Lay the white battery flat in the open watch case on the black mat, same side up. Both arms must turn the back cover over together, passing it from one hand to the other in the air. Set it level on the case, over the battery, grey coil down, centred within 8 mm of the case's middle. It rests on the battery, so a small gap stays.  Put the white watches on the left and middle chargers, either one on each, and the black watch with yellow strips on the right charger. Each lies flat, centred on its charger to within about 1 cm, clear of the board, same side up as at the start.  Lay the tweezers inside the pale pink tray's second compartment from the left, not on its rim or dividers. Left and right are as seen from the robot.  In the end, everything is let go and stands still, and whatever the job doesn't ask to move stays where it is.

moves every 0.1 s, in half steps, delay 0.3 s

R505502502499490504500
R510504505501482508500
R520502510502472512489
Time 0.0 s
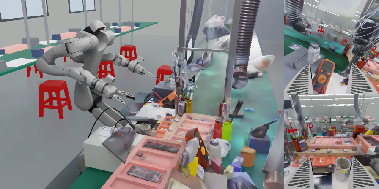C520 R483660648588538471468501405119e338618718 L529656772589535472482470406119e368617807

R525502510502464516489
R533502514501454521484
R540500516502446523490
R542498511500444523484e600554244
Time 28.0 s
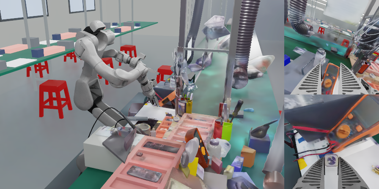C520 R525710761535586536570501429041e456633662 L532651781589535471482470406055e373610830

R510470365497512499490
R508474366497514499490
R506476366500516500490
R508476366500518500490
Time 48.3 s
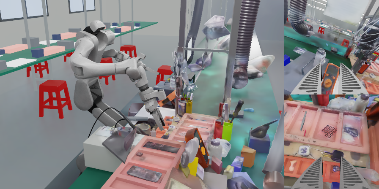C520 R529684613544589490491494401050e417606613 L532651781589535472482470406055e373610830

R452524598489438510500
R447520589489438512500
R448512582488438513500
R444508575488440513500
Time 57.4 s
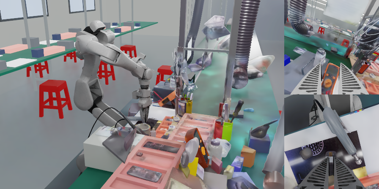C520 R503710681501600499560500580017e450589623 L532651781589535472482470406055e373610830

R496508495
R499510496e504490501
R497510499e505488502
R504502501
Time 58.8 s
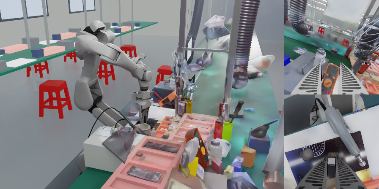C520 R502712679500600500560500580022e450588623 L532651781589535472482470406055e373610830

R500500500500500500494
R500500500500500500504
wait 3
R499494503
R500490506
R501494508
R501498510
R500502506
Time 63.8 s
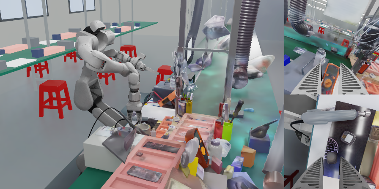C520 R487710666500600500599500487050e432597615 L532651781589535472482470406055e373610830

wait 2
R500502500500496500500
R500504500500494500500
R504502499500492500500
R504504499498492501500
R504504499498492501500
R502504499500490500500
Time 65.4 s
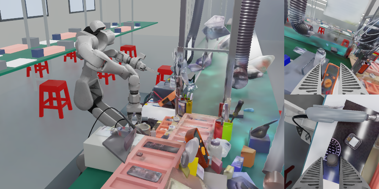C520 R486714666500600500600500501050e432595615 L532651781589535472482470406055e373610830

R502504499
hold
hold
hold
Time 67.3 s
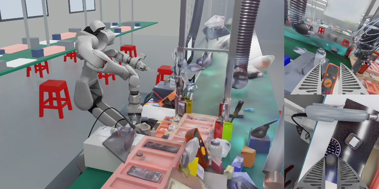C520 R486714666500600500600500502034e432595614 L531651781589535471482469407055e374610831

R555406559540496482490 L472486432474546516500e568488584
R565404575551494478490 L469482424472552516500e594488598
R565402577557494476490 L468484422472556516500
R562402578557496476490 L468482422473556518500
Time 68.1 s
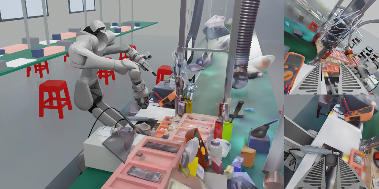C520 R504681689519584551597476503034e412591610 L521644756548528417447434447055e402607855

R507384574558494477490e481536507 L475472428469554515500
R483398572557494480490 L480472433472552512500
R475402555551494482490 L488472441475546509500
R469408543545494484490 L499468449479538505500
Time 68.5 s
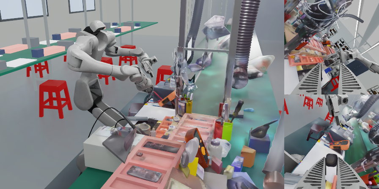C520 R511656705528553580591458495034e408595610 L512640740508509401445418488055e434609861

R469438526532496489490 L509468465485526499500
R476460515521498493490 L513468476488516496500
R489480506511500496490 L507482489493508498500
R496494501 L507490495
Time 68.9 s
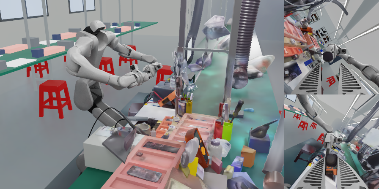C520 R506637716529520594585450484033e405600611 L505638728476491403455412519055e463610855

hold
hold
hold
hold
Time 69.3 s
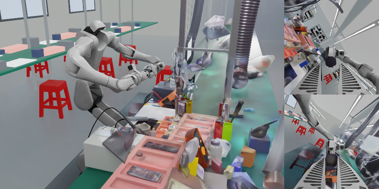C520 R504633717529512595584449481033e404601612 L507635726471487405455414525055e470612851

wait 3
L497498486503502508500
L494496472505502515500
L496490463505502513500
L490488461502502512500
L491488469500502506500
L493492479
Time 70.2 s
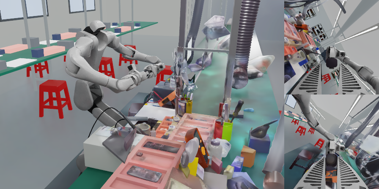C520 R504633717529512595584449481033e404601612 L506635722471488405462411523055e471613850

L495492487
L497494491
L496496495
L497496497
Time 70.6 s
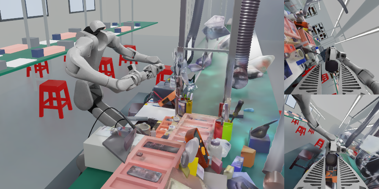C520 R504633717529512595584449481033e404601612 L505634717471488405465409522055e472616848

L499496498
L499496498
L499496498
hold
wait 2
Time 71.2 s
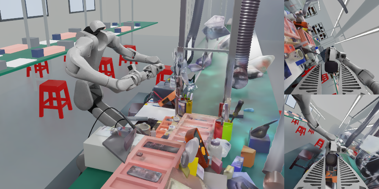C520 R504633717529512595584449481033e404601612 L505634716471488405465409522055e472616848

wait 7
L500500500500500500476
L500500500500500500476
L500500500500500500491
L500500500500500500493
L500500500500500500493
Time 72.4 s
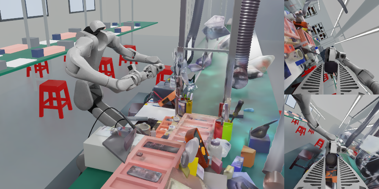C520 R504633717529512595584449481033e404601612 L505633716471488405465409522040e472616848

L500500500500500500493
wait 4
R500500500500500500523
R500500500500500500523
R500500500500500500516
hold
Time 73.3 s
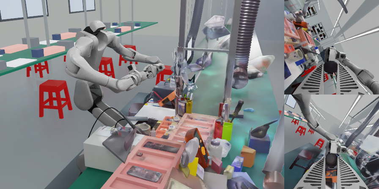C520 R504633717529512595584449481036e404601612 L505633716471488405465409522039e472616848

hold
hold
hold
R496498482
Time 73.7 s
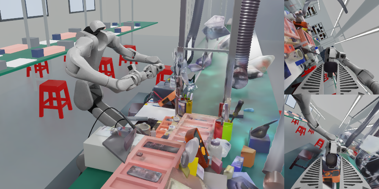C520 R504633717529512595584449481054e404601612 L505633716471488405465409522039e472616848

R490496465
R498500435499498503500
R508502414499496504500
R557522427496490508500 L491510499504504492490
R600544448496484512500 L484520497508508487490
R613546454495490510500 L472534493513516476490
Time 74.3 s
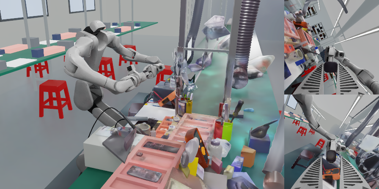C520 R503633708528512595585451482054e405601612 L505633716471488405465409522039e472616848

R608548447493498509500 L462548490518524466490
R595546426492512507500 L459556485523530458490
R588542414489526506500e525524517 L460562482526532453490
R571536413491528505500 L465564479524534449490
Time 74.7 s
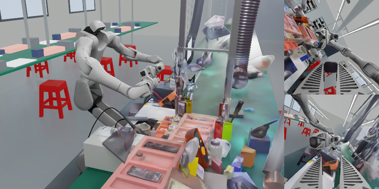C520 R521640694521517596589457488054e423606615 L500640715462499408456412519039e476615846

R556540419492528507500 L468564475522534450504
R541528443493520505500 L477562470522534450500
R528516458496514501500 L484566467525534451490e573478438
R515506478498508501500 L497566463524534449490e581472423
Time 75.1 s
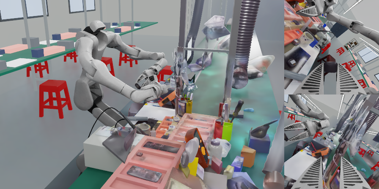C520 R538647677535523591588458477054e431610618 L490657711446531422434427516039e487612840

R504504494 L513564459524534447490
R499504498 L522560454522534448504
L529558449522534450500
L541554447522534450490e569438359
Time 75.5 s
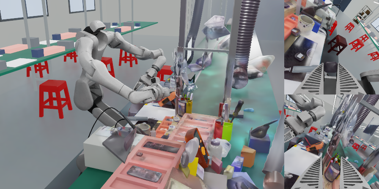C520 R543650670543526587586458470054e430610618 L485675706446564445417449522039e501608826

L548550445522534450490e553424345
L569542442524534447504
L569540442524534449500
L562528446521532457490
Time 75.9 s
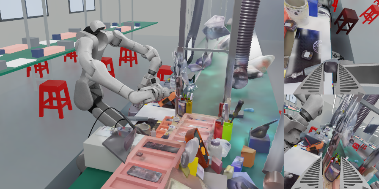C520 R543650670543526587586458470054e430610618 L489691699461588472411473537039e514601800

L555522453518528462490
L542512462512520473504
L524504472507514483500
Re506490498 L514502485503508490490
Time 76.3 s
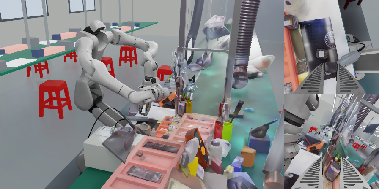C520 R543650670543526587586459470054e430610618 L502701691489599495416493554039e516588770

Re506490498 L506498492e495486487
R509484501 L503500497500500500504e499488496
R503496501 L503498497
R498506501 L501500497500502500490
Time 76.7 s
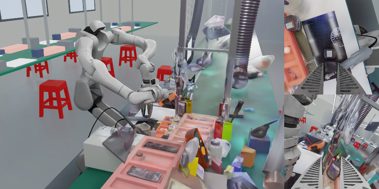C520 R542652670542527586586460470054e430609618 L506703687500600500420500560039e512584758

R498506501
L501500497500500500504
hold
L500500500500500500490
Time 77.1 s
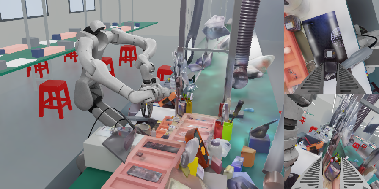C520 R543650670543526586586459470054e430609618 L506703687500600500420500560039e512582758

hold
L500500500500500500504
hold
L491508486498500501490
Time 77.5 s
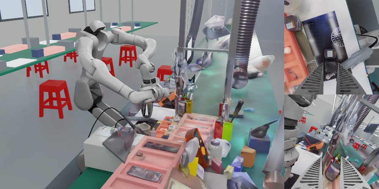C520 R543650670543526587586459470054e430609618 L507703687500600500420500560039e512582758

L481518471
L473530465500500500504
L473536465
L483532481500502500490
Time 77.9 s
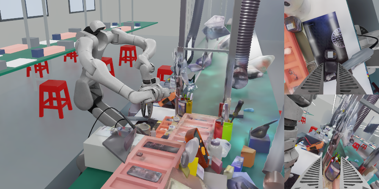C520 R543650670543526587586459470054e430609618 L506703685500600500420500560039e511583756

L492526494
L500518500500500500504
L500514500e498496494
L499508498e498492494
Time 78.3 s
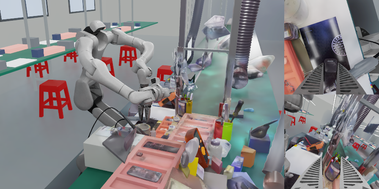C520 R543650670543526587586459470054e430609618 L502709680500600500420500561039e508587751

L501498497500500500490
L500500500
L500502500500500500504
hold
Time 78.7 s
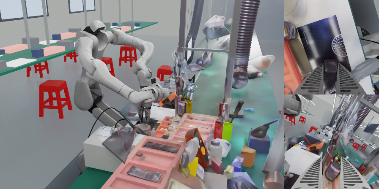C520 R543650670543526587586459470054e430609618 L502711680500600500420500560039e507587750

hold
L498500501500500500515
L498500501500500500515
L498500501500500500510
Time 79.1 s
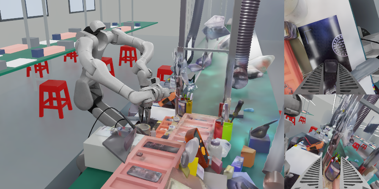C520 R543650670543526587586459470054e430609618 L502711680500600500420500560039e507587750

hold
hold
hold
hold
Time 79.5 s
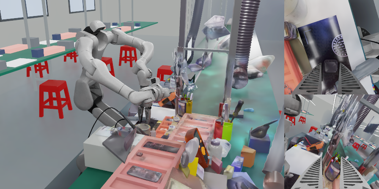C520 R543650670543526587586459470054e430609618 L502711680500600500420500560051e507587750

L500484500
L500468500
L504438499
L504418501
L508410499
L508412499
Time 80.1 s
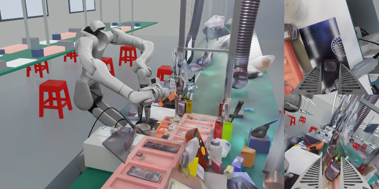C520 R543650670543526587586459470054e430609618 L501707680500600500420500560051e508584750

L508432499
L506450498e497448503
L504474501e496464499
L511486494
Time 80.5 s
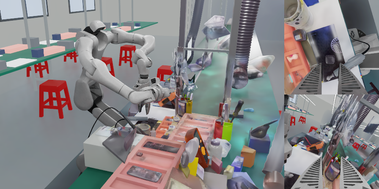C520 R543650670543526587586459470054e430609618 L502691680500600500420500560051e509574752

L503496497
hold
hold
hold
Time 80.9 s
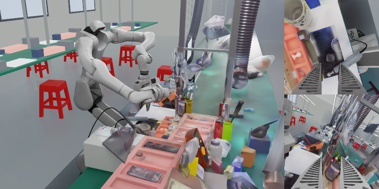C520 R543650670543526587586459470054e430609618 L502686680500600500420500560051e509569752

hold
hold
hold
hold
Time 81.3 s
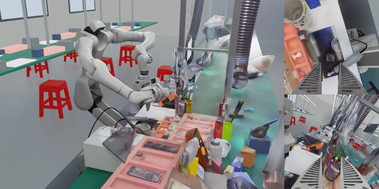C520 R543650670543526587586459470054e430609618 L502686680500600500420500560051e509568752

hold
hold
hold
hold
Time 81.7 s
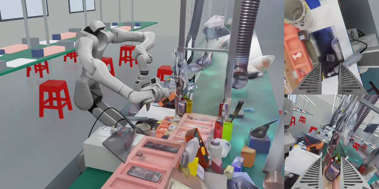C520 R543650670543526587586459470054e430609618 L502686680500600500420500560051e509568752

hold
hold
hold
hold
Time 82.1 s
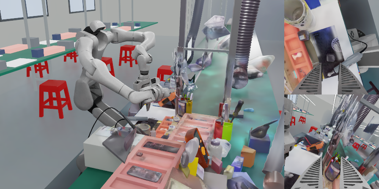C520 R543650670543526587586459470054e430609618 L502686680500600500420500560051e509568752

done
